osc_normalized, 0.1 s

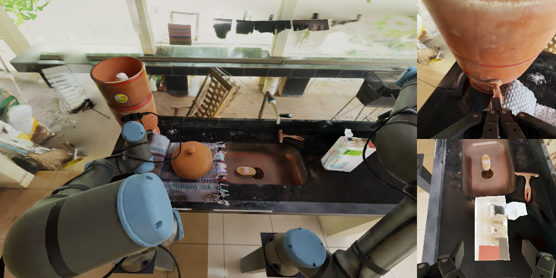R 454 -769 275, -2 47 -88, 100 -6 -6, 88. L 483 372 186, 59 27 -76, 42 -91 0, 0. Camera -97 21 894, 63 0 -78, 2 -100 2

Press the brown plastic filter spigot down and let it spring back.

[0.000, 0.000, 0.000, 0.000, 0.000, 0.000, -1.00, -0.001, 0.000, -0.006, 0.000, 0.000, 0.000, 1.00]
